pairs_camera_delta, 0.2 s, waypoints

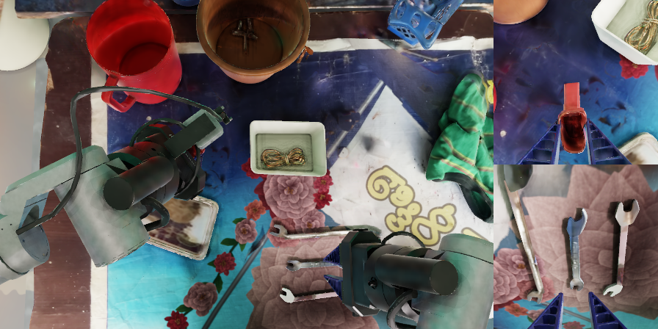R 137 171 774, -27 10 96, 4 99 -10, 25. L -86 -23 770, 31 -26 92, 62 78 1, 25. Camera 848, 4 -10 -99

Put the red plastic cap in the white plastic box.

R: position x=+0 y=+0 z=+0 grip=-1 | L: position x=+60 y=-8 z=-8 rotation rx=+0.6 ry=+0.5 rz=+14.5 grip=-25
